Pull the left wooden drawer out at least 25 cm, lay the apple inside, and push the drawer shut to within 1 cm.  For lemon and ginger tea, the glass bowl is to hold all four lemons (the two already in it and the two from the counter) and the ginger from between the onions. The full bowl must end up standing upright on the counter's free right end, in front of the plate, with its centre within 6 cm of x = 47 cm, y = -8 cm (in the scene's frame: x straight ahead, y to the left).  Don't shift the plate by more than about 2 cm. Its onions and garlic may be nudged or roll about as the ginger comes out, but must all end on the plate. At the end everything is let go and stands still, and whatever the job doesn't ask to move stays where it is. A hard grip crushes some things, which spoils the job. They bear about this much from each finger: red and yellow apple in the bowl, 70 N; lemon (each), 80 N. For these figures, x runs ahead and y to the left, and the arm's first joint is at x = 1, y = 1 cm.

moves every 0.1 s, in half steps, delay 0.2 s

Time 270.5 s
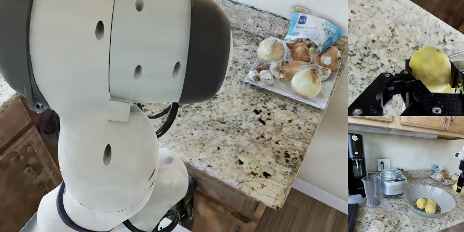C552 R474675419500600503400500505050e484552313

R427512552493496499490
R447512540493498499490
R454514533493498499490
R461512528493498499490
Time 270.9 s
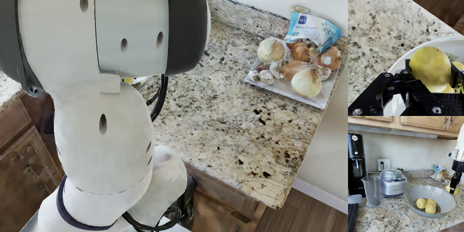C552 R463675425500600503400500502050e480552320

R462510523493498499490
R463510522493498499490
R467510517492498501490
R472512514492498501490
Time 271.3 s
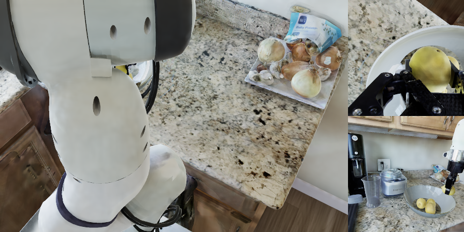C552 R458676429500600503400500500050e477552325

R474512510492498501490
R475512509492498501490
R475510509492498501490
R478510506492498501490
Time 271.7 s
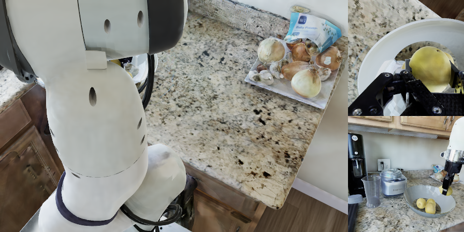C552 R454676432500600503400500499050e475552327

R483510502492498501490
R487510500492500501490
R490510497492500501490
R492510497492500501490
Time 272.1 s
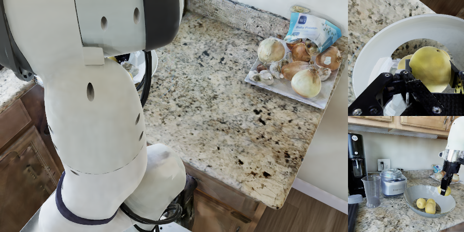C552 R452676433500600504400500499050e474553328

R491510495492500501490
R492510497492500501490
R496506499493498499490
hold
